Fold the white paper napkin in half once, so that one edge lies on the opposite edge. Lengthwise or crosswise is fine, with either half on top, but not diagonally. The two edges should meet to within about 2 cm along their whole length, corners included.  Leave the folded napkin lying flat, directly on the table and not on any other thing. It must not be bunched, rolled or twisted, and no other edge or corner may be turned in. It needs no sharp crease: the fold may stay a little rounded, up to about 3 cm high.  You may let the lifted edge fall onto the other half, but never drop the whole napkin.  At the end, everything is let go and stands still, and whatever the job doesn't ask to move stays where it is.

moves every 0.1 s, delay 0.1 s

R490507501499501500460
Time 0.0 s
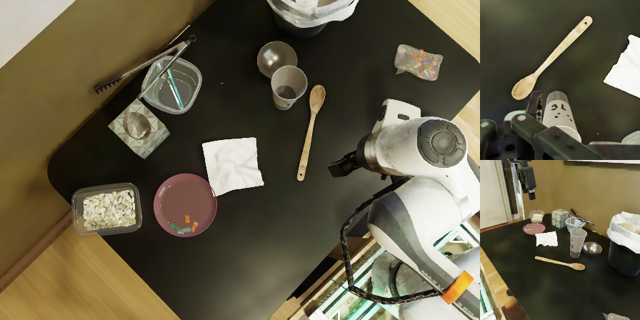C581 R563736287490599510412497452089e633654179

R481514502499503499460
R469522503498505499460
R460528504498506499467
R457530505497507499476
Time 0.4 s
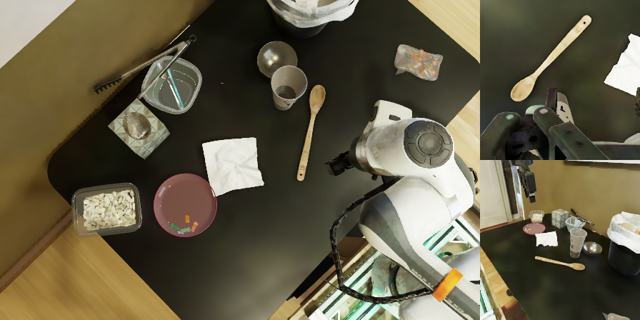C581 R559740287492599510411498454061e631652182

R457532506497507500486
R456531507497507500495
R457529507497507500500
R457530507496507500500
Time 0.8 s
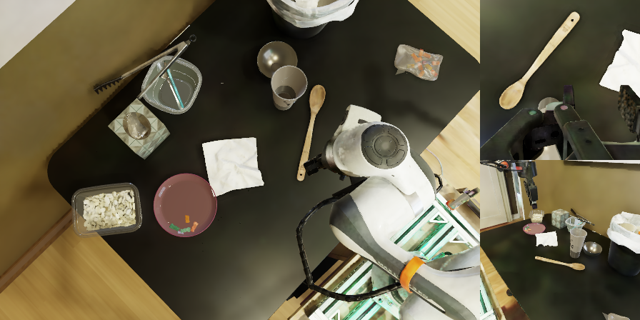C581 R549750288494599509409498459041e623647192

R456532507496508500500
R457532507496508500500
R458534507496508500500
R459536507496507500500
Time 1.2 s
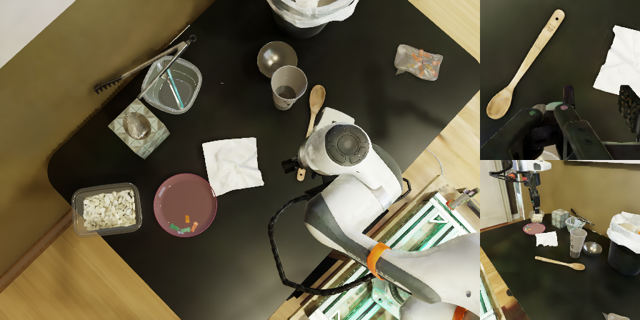C581 R539759289496600507406499465041e613643203

R461536508497507500500
R463538508497507499500
R464540509497507499500
R467539510498507499500
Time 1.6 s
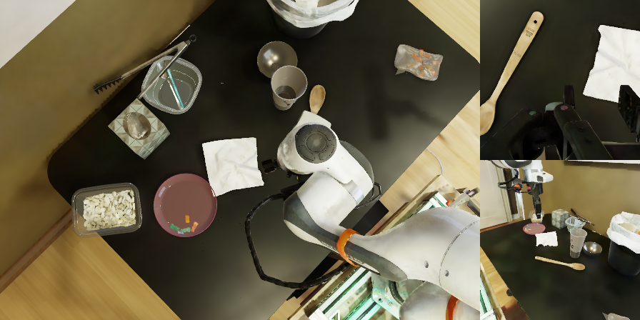C581 R530770289497600504404498471041e603642215

R470542511498507499500
R472543511498507498500
R475541511498507498500
R479531510499505499500
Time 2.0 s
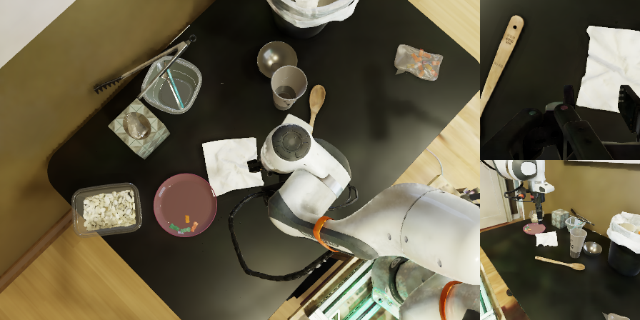C581 R523782289499600501403499477041e594644227

R482527509500504499500
R485522508500504500500
R487519507500504500500
R488517506500503500500
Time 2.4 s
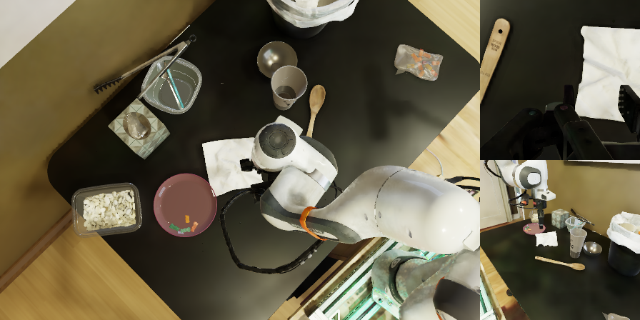C581 R519791290500600500402500482041e588647236

R490514506
R490512506501502499500
R491511506
R491510506
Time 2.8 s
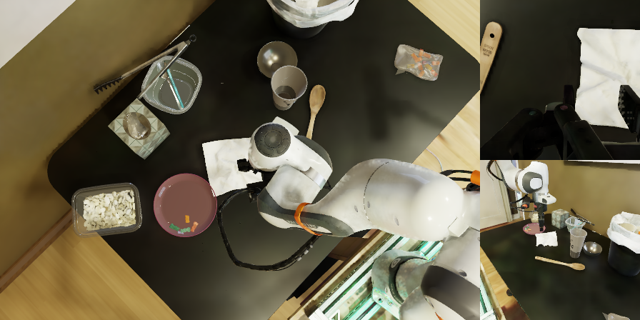C581 R518795290500600499401500484041e585649240

R492509507501502500500
R493508507
R494506507
R495503507
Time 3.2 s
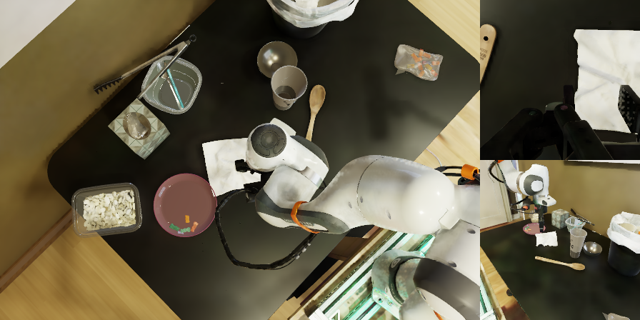C581 R517798290500600498401500485041e583650242

R496501507
R496500507
R496499506
R496499506
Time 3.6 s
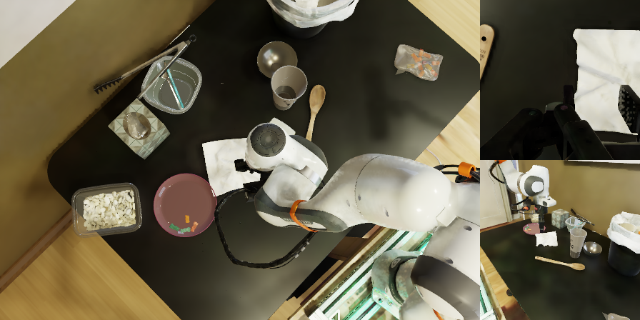C581 R516799290500600498401500485041e583651243

R497500505
R498500503
R499501502
hold
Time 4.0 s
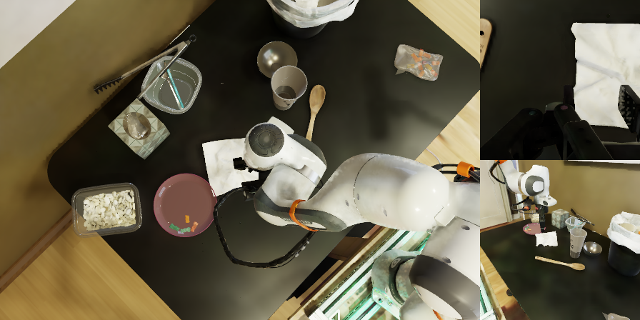C581 R515798292500600499401500485041e582651243

hold
hold
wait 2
R501513504
R501528509
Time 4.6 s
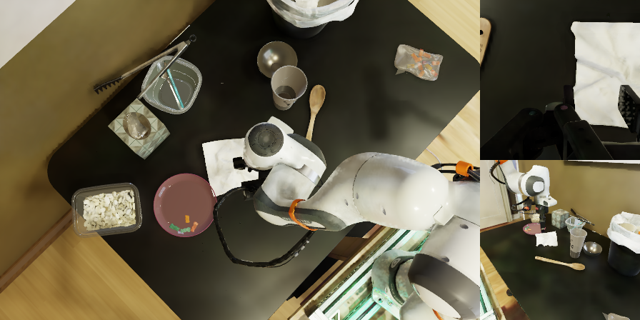C581 R515799292500600499401500485041e582652244

R501530510
R500539510
R498544510
R497546510500501500500
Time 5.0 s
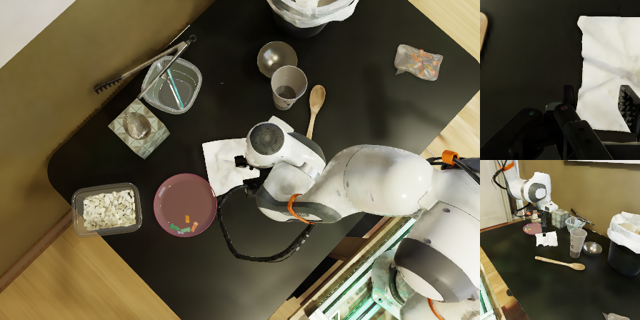C581 R516807295500600500401500485041e578655249

R497539508
R497535506
R496529504
R497525504
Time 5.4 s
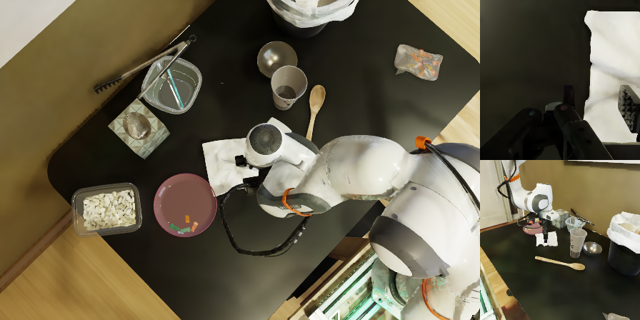C581 R517819296501600500401501486041e572662256

R497521503
R498518503
R498514502
R498512502
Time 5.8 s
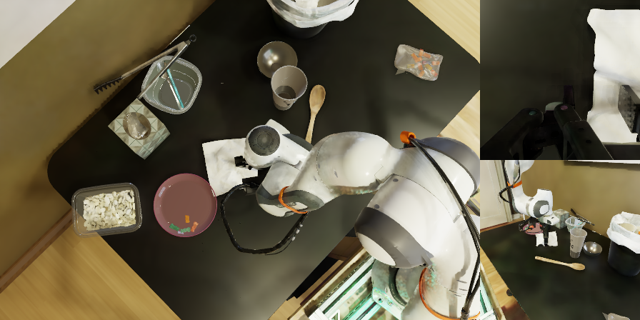C581 R516825297501600500401501486041e569667259

R498511502
R499510502
R499510502
R499508502
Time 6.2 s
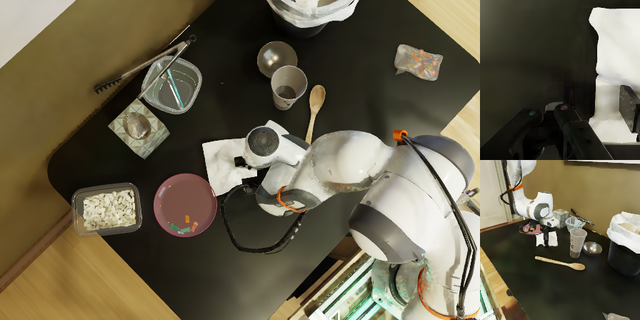C581 R516828297501600500401501486041e567669260

R499505501
R499502501
R499502501
R499503501
R499503501
R499502500
R500502500
R500502500
R500502500
R500502500
R500502500
R500502500
R500502500
R500501500499501500460
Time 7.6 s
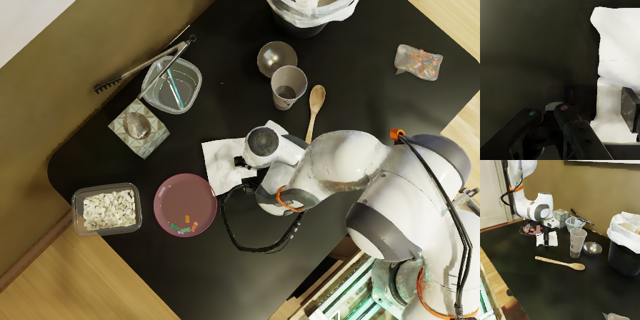C581 R516829297500600500401500486041e566670261

R500500500499501500460
R501500500499501500462
R504501498499501499471
R505501497499500499481
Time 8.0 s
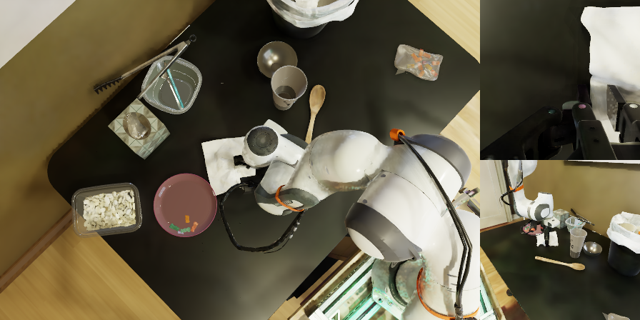C581 R515829298500600501401500487014e566670261

R503501495499500499491
R506490495499500499491
R509479496499500499491
R515456496
R521433497
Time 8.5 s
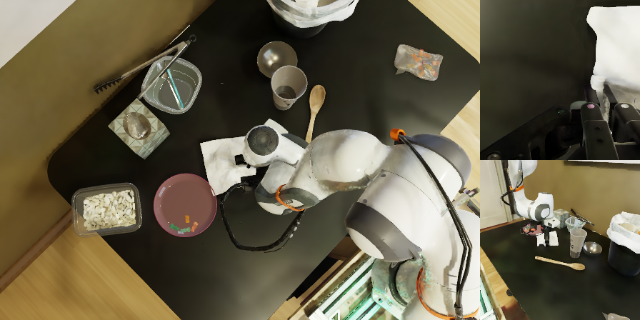C581 R515829299500600501401500487009e567669260

R525413497
R523424496
R525420493
R518423488
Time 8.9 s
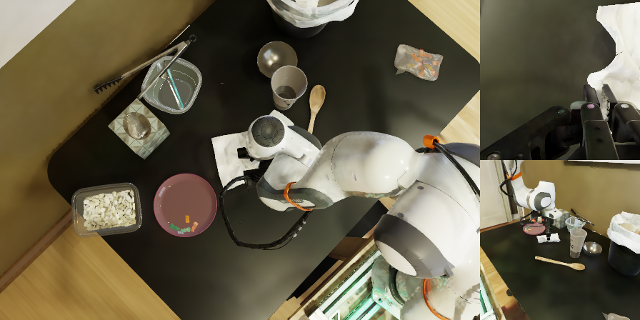C581 R517812301500600502401500488009e575660254

R512420486497499499491
R497431485
R486445484
R476472484
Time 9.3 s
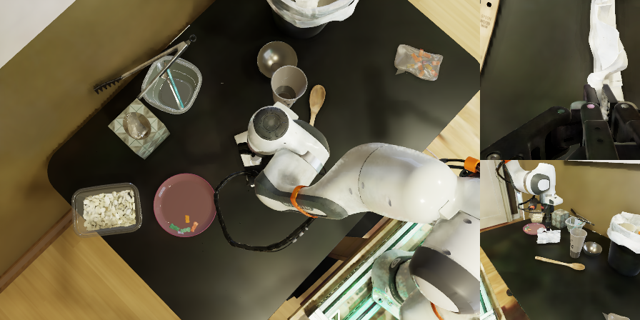C581 R517794301500600501401500488009e583651245

R468494485
R473504488
R471514490
R469520493
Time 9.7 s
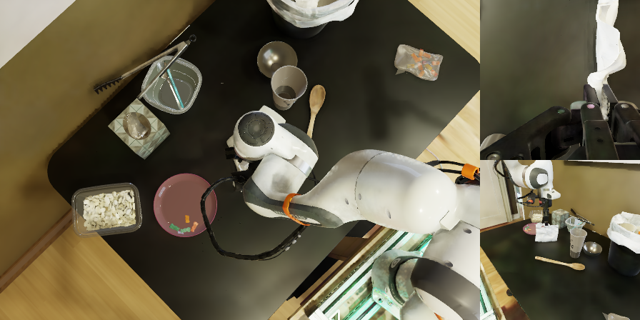C581 R508792297499600501401499487009e581651243

R466522496
R463525497
R462527498
R466524500
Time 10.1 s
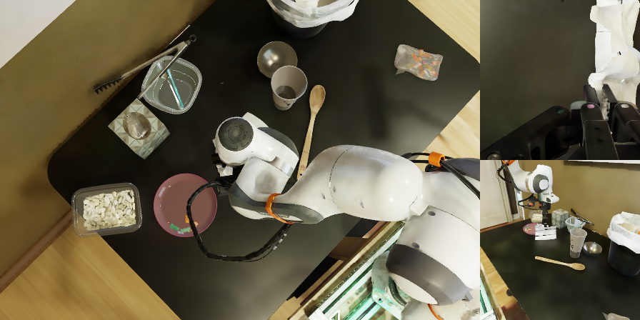C581 R499800294500600499401500487009e574657248

R473523502
R480522504
R497519507
R510517508
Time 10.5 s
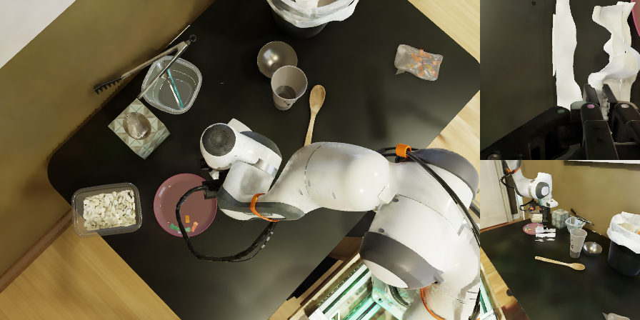C581 R492809293501600498401501487009e567664253

R524517509
R531517509
R527510505
R525509503
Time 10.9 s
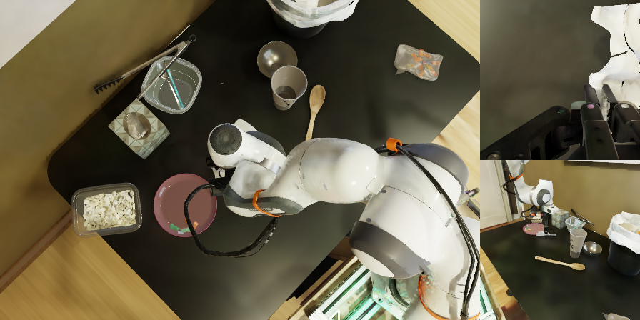C581 R497817295502600498401501489009e565667256

R521507502501497501491
R519507502501497501491
R516505502501497501491
R514504502
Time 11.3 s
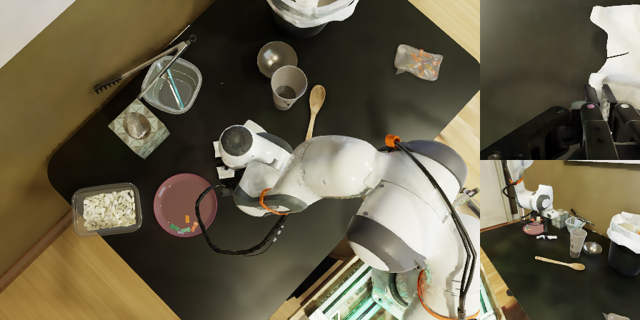C581 R503822296502600499401502489009e565669258

R512502502
R511501502
R510500502
R509499502
